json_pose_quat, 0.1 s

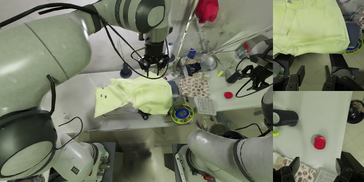R 404 -633 233, 1 0 -100, -98 -22 0, 75. L 360 -58 414, -22 -1 -97, 11 -99 -1, 45. Camera 4 -14 890, 47 6 -88, 3 -100 -5
{"right": {"position": [0.404, -0.633, 0.233], "rotation": [0.001, -0.780, 0.626, -0.002], "gripper": 0.075}, "left": {"position": [0.360, -0.058, 0.414], "rotation": [0.000, 0.992, 0.058, -0.113], "gripper": 0.045}}

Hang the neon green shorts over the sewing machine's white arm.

{"right": {"position": [0.404, -0.633, 0.234]}, "left": {"position": [0.358, -0.047, 0.417], "rotation": [0.002, 0.994, 0.049, -0.100]}}
